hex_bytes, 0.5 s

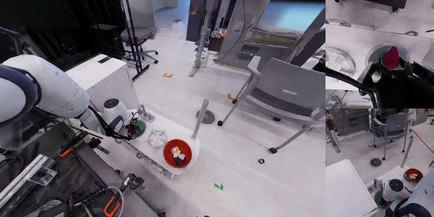R -248 717 393, 4 99 11, -91 -1 41, 63. Camera 719, -4 77 63, 100 5 0

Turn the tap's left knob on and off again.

7EF81B47981C7D45633AC
